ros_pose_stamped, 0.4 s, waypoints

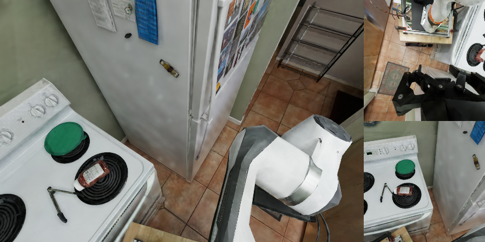R 302 -109 266, -18 22 -96, -1 98 22, 87. Camera 130 35 878, 53 14 -84, 26 -97 0
pose: {position: {x: 0.3019, y: -0.1092, z: 0.2659}, orientation: {x: 0.016, y: -0.990, z: -0.110, w: 0.089}}
gripper: {position: 0.0869}

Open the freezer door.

pose: {position: {x: 0.4187, y: -0.0330, z: 0.2926}, orientation: {x: 0.023, y: -0.987, z: -0.059, w: -0.145}}
